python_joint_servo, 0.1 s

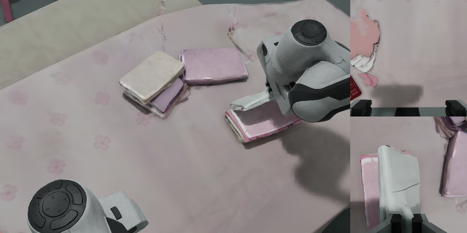R joints 8 4 -2 -145 -16 160 -7, 492 -278 166, 20 -8 -98, 94 -28 21, 9. L joints -1 -39 0 -159 -1 121 45, 329 322 308, 2 0 -100, -1 -100 0, 78. Camera 128 291 1019, 43 -30 -85, -56 -83 0
right.servo_j([0.137, 0.074, -0.037, -2.537, -0.285, 2.787, -0.131])
right.gripper.move(0.009)
left.servo_j([-0.014, -0.687, -0.009, -2.776, -0.011, 2.108, 0.781])
left.gripper.move(0.078)

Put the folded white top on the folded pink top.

right.servo_j([0.136, 0.066, 0.001, -2.634, -0.167, 2.812, -0.214])
right.gripper.move(0.000)
